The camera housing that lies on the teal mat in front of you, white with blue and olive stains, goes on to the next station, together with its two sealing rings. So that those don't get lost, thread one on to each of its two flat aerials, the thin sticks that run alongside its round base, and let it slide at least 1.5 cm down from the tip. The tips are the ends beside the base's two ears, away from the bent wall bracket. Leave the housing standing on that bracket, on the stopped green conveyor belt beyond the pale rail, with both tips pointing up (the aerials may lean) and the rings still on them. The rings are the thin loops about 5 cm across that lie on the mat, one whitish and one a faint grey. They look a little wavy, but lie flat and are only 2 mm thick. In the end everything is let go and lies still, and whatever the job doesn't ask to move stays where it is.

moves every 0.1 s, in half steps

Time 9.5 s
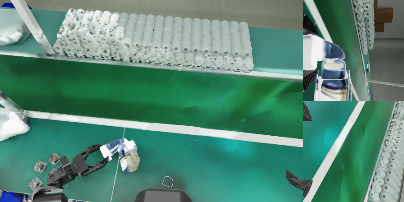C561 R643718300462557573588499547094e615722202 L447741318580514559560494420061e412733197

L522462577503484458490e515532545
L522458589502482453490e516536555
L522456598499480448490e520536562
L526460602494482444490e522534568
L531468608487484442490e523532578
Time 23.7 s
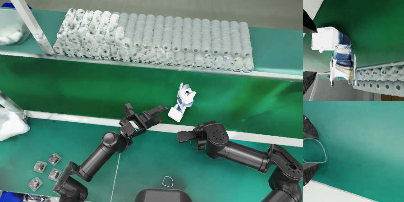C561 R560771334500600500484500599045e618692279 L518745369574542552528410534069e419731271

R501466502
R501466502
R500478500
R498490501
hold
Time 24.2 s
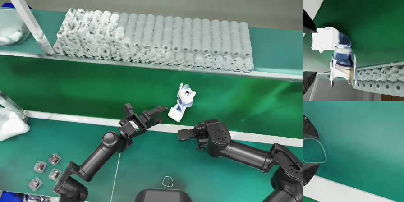C561 R560766334500600501484499599045e618690279 L518745369574542552528410534069e419731271

hold
R497494505e497500503
R489486521504494502490e494500505
R477474547511488504490e491502511
R467462566517484504490e485506516
R458452579521480506490e479508518
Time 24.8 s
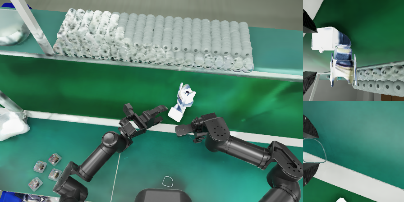C561 R554760345497600509474490596045e616691282 L518745369574542552528410534069e419731271

R452442588524476506490e476510521
R451432593525474504490e470512524
R455426595527474503490e466514525
R463422594527474500490e466516525
R469422589527474498490e463516524
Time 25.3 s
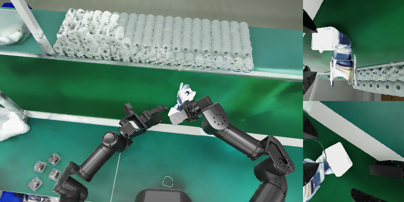C561 R542741369490594532451468581045e608694288 L518745369574542552528410534069e419731271

R476426582526476496490e460516524
R488436574522480494490e460518521
R499448565517482493490e459518520
R509460556513484491490e459518517
R517472546511488491490e462516515
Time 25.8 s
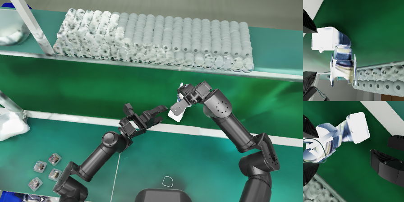C561 R540727386490588546434459563045e597699293 L518745369574542552528410534069e419731271

R520486538508490491490e465516512
R522500528502490490490e467516511
R521508521499492490490e468514509
R520512514498494491490e474512507
R517516507498494494490e480510504
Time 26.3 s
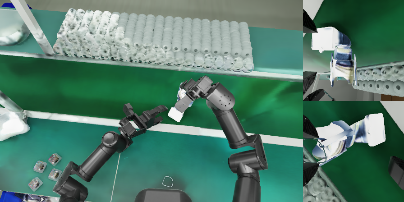C561 R545727392494588548425464556045e590702295 L518745369574542552528410534069e419731271

R514516504497496497490e486508502
R510512502e491504502
R504504502e496500501
hold
hold
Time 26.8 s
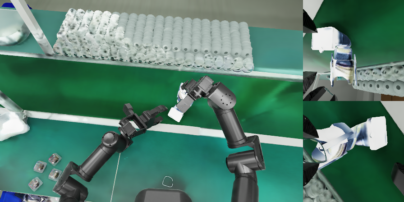C561 R547729393494588547425465556045e588703295 L518745369574542552528410534069e419731271

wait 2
R502506499
R502510499
R500512497
R500510500
R500510500
R502510499e511494498
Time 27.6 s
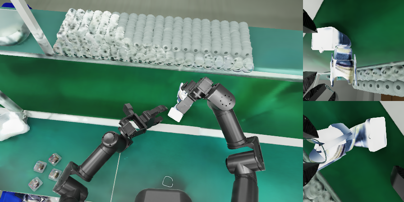C561 R546731393494588546425465556045e588704295 L518745369574542552528410534069e419731271

R502510499e514492498
R503504500
R497502500
R500504500
R500508500
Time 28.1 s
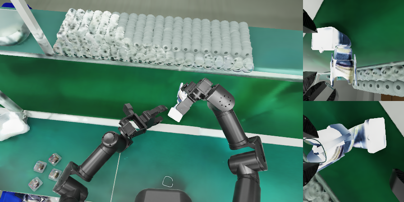C561 R547733392494588547424466556045e590703294 L518745369574542552528410534069e419731271

R502510499
R502508499
R502508499
R500508500e510492499
R500506500e510492499
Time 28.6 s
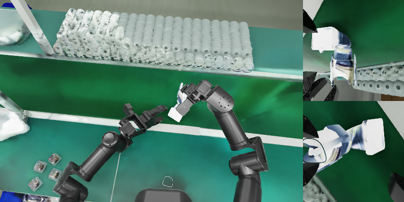C561 R547735392494588546425466556045e591704294 L518745369574542552528410534069e419731271

hold
hold
hold
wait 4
R500500500499500498514
R500500500499500498510
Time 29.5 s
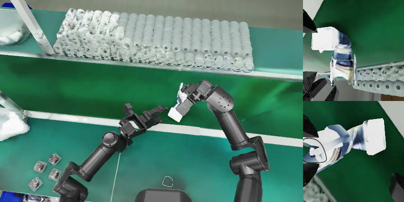C561 R547735392494588547424466556049e592703294 L518745369574542552528410534069e419731271

R500500500500500500508
hold
hold
hold
hold
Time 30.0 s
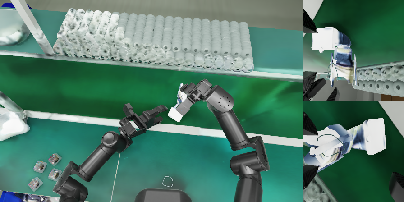C561 R547735392494588547424466556054e592703294 L518745369574542552528410534069e419731271

R500490500
R501478502
R500468503
R500466503
R498466504
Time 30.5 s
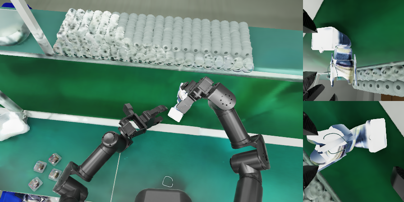C561 R547730392495588546424466556054e591701295 L518745369574542552528410534069e419731271

R500466506
R500470503
R501484502e508482503
R498494501e508486501
R501496502
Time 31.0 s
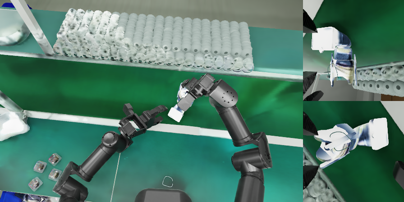C561 R547726393495589546424466556054e592697296 L518745369574542552528410534069e419731271

R498496501
R498496501
R498496501
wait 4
R482492492500492497500e500494503
R437474465501470492500e497480508
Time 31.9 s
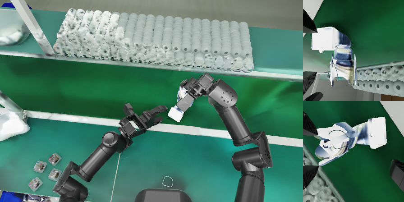C561 R543724391493589546421467552054e592695297 L518745369574542552528410534069e419731271

R387456426501442483500e493462514
R360452386502420475500e490446516
R365462352501408467500e489436518
R394478330498404462500e489432515
R433494330498408459500e491434511
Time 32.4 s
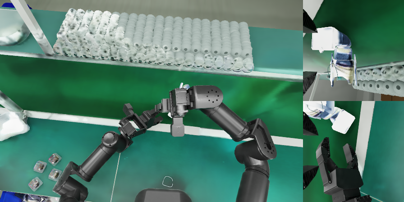C561 R513715355484593534402490481054e590682300 L518745369574542552528410534069e419731271

R469506346498418462500e492440507
R494510381496438469500e495452504
R506508431498464480500e496470501
R506504476501486492500e498488501
R505502496
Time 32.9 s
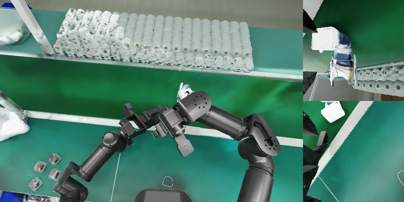C561 R511717334489596527417506445054e589674301 L518745369574542552528410534069e419731271

hold
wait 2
R503534482498490494500e500512500
R510620427491464484500e502548499
R525708350479434476500e505588493
R548738285468418472500e507608483
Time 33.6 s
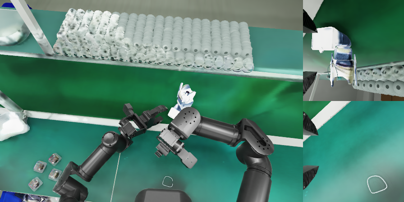C561 R515745314494599516440509421054e589683300 L518745369574542552528410534069e419731271

R562696276465422478500e507600478
R551618333473446487500e504568480
R523544426488478495500e502530490
R504510483
hold
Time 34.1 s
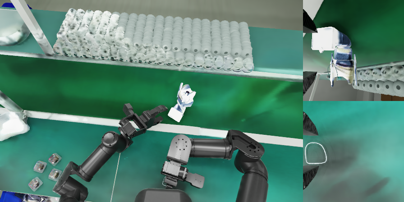C561 R522766287500600500468500405054e590696297 L518745369574542552528410534069e419731271

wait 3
R497506500500500500505
R496512501500500500505
R496514498
R495512497
R495510497
